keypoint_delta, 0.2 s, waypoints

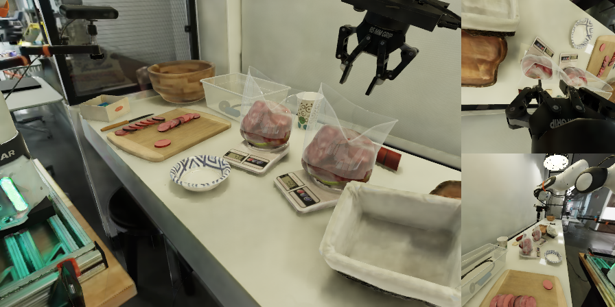R 245 162 584, -19 96 20, -76 -27 59, 52. Camera 416, -2 47 88, 100 3 0

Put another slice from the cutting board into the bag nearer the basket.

R444486521487499492496501489
